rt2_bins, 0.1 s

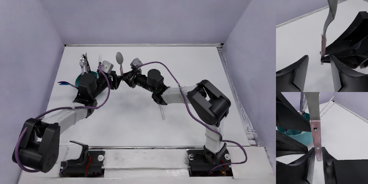R 383 114 164, 51 86 -1, 86 -51 1, 12. L 371 140 194, 81 -59 -10, -58 -81 4, 46. Camera -110 43 857, 50 -1 -87, -1 -100 0

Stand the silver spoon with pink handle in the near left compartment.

0 128 128 128 128 127 128 255 128 128 128 128 128 128 124
